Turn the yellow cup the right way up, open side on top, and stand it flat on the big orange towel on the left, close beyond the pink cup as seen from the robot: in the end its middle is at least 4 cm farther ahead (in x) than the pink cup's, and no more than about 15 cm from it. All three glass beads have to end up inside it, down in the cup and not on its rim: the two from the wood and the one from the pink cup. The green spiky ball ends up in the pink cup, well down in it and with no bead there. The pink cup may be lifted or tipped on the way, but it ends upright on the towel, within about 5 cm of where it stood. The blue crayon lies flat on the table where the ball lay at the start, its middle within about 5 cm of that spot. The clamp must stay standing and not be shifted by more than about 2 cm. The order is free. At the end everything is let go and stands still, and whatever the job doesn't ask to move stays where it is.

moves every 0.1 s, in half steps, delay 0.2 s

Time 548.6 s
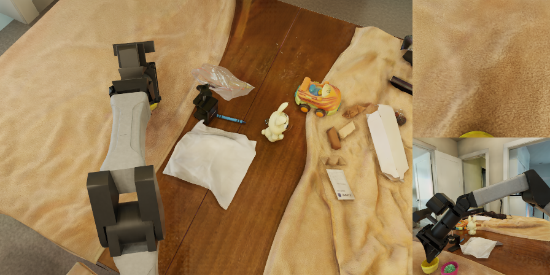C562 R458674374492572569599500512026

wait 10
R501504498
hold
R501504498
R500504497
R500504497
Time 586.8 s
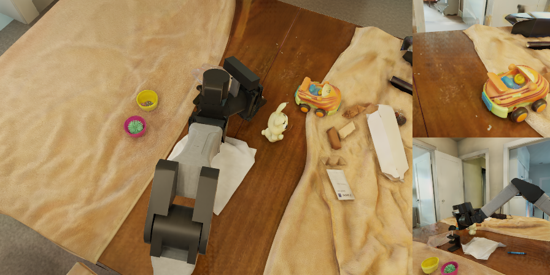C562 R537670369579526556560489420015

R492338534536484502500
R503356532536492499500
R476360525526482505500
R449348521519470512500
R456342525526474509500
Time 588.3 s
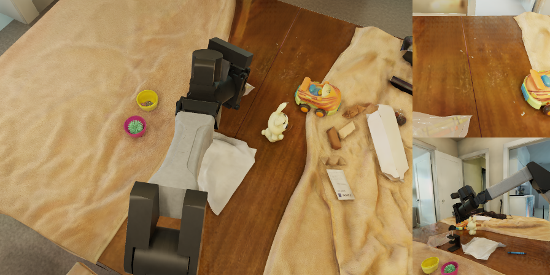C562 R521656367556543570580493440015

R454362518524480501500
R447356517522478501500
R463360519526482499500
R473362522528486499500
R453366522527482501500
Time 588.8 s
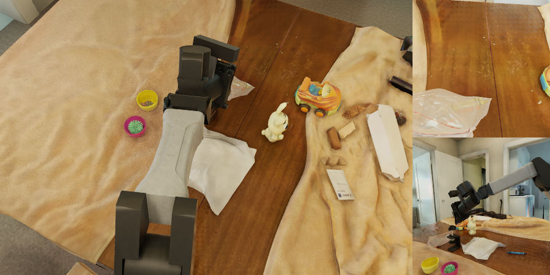C562 R510654365546551572587492451015

R430372520520474503500
R437372523523476503500
R429368527525474504500
R423382529521472506500
R407396530518468506500
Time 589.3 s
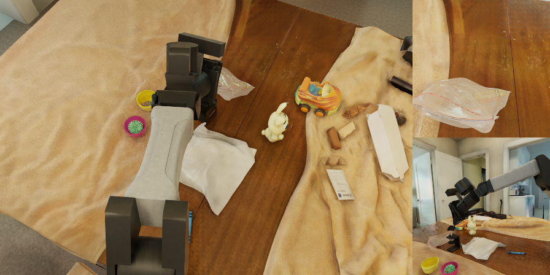C562 R503653365539555574591491459015

R392410536517464508500
R417416533518472506500
R428432536517474508500
R429452537512476507500
R423470539508474506500
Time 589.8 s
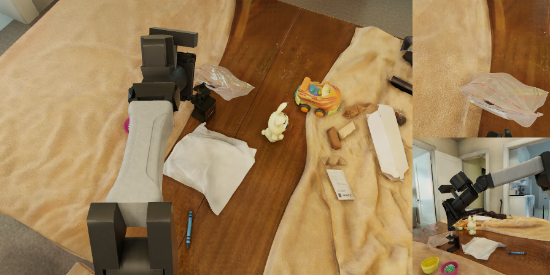C562 R486650366524559577597494475015

R435472536508478506500
R425478536507474508500
R424474537507472508500
R419474541507470508500
R415486543510472507500
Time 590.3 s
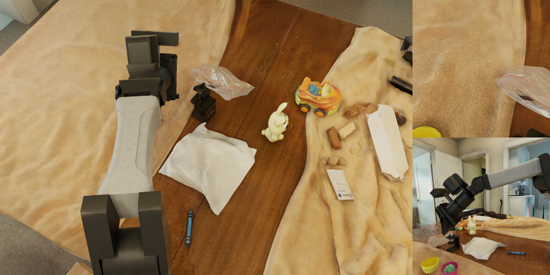C562 R475655368513565575599496487015

R417496543514474508500
R431496541515480507500
R448504538515484507500
R464510538515488507500
R473514532514492505500
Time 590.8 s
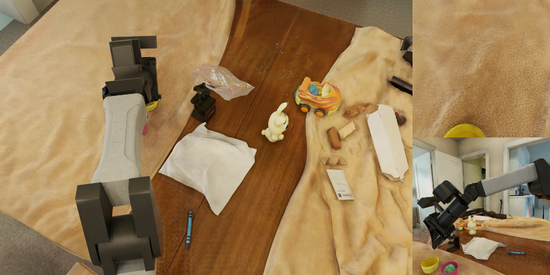C562 R461663371500567574600498501015

R483518519509494504500
R485516513508494503500
R486506515509494502500
R485496516510494503500
R487492518510494503500
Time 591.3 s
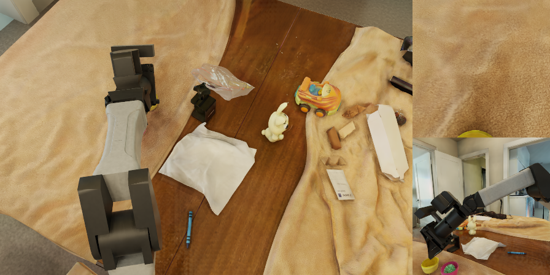C562 R459671374498565576600499503015

R487490518509496502500
R491490516508496503500
R495488514506498502500
R500486513506500502500
R503484512506502502500
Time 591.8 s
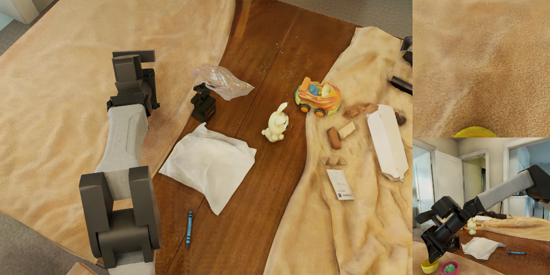C562 R459675373498566575600499504015

R503484512506502502500
R502482514506502502500
R502480514508502503500
R501478516508502503500
R501476516508500503500
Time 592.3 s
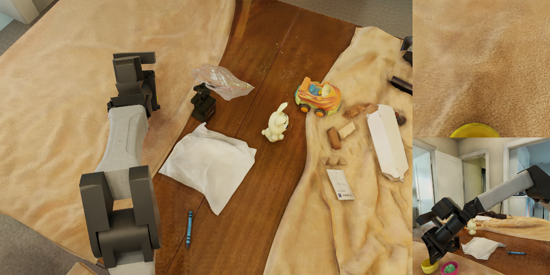C562 R459676373498567575600499504015

R499474517509500504500
R499474517508500503500
R498476516509500502500
R496476515508500503500
R498478513506500502500
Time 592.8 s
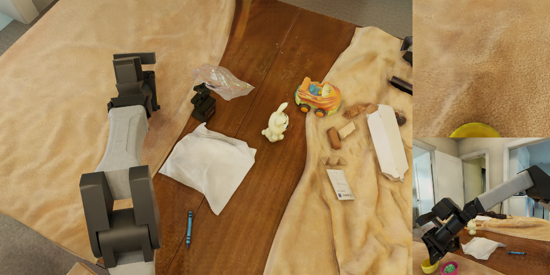C562 R459677373498566575600499504015

R497482510
R498488506
hold
hold
hold
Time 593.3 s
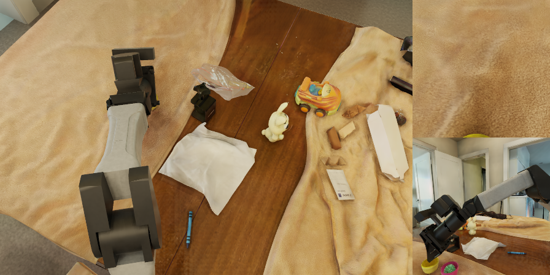C562 R458674375498564577600500503015

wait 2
R498502499500500500514
R498502499500500500509
hold
R501502498500500500495
R501502498500500500505
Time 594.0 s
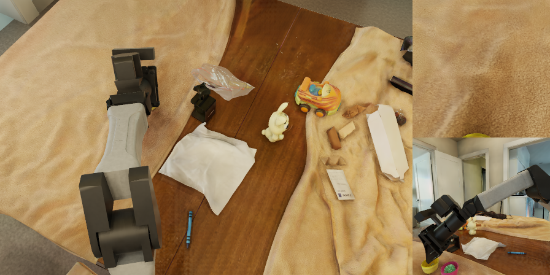C562 R458674375498564577600500503024

hold
hold
hold
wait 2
R500504497
R500504497
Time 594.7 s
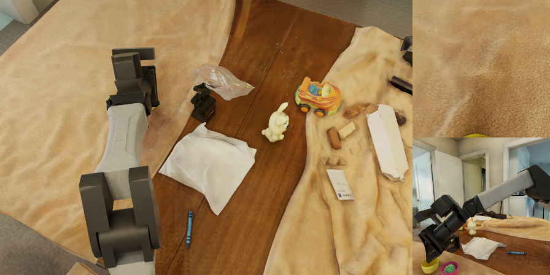C562 R458673375498564577600500503025

R500504497
R500504497
R500504497
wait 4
R500472500
R502446501
R500422503
R498388516512500501500
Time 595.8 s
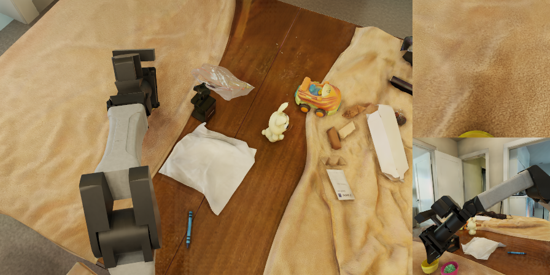C562 R458675373498566575600499503025

R496390502510498503507
R498398483506496502507
R497404458502494501518
R496400442500490500513
R496408442500490500507
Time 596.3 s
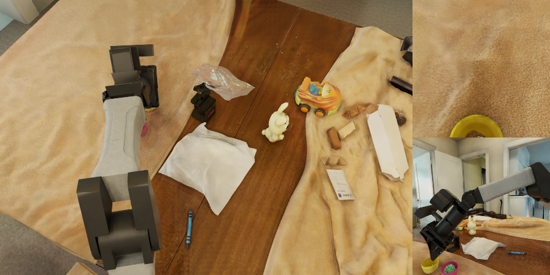C562 R459670369498572570600499504036

R497422438498490499512
R498440436496490499515
R500450434494490498507
R498450453498490499500
R497448460500490497513
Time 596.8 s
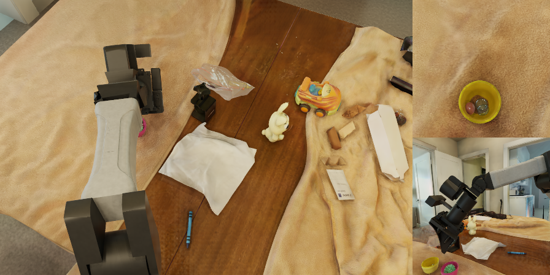C562 R459661356495577564600500507062

R497450465501492498513
R497452468501492498506
R496452472503492500500
R495454476503492500500
R495456476504494498500
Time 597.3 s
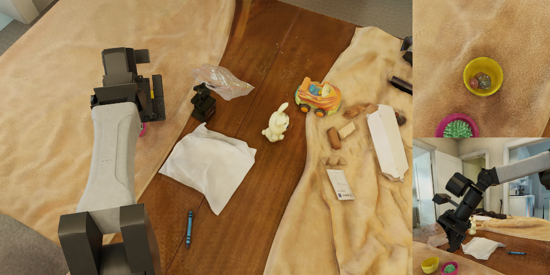C562 R459659349493580559599501510074

R497456478504494498500
R497456475504494498500
R496456479504494498500
R494458485506494499500
R494460491508494499500
